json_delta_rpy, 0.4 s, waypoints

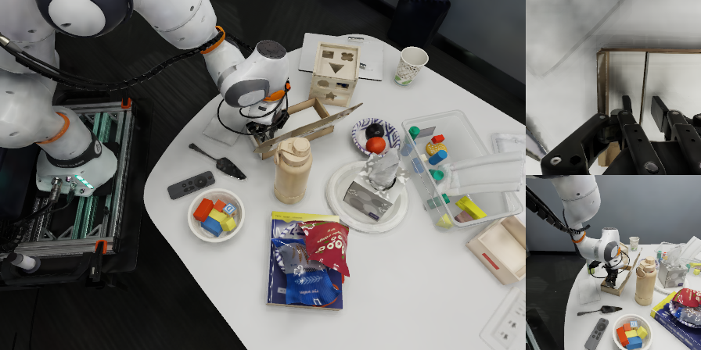R 517 100 26, -3 -1 -100, 93 37 -3, 27. Camera 468 -508 918, 3 46 -88, 100 -6 0

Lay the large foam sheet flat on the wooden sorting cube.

{"arm": {"position": {"x": 7.2, "y": 1.9, "z": -2.4}, "rotation": {"roll": 0.3, "pitch": -1.3, "yaw": -0.2}, "grip": 0.00}}
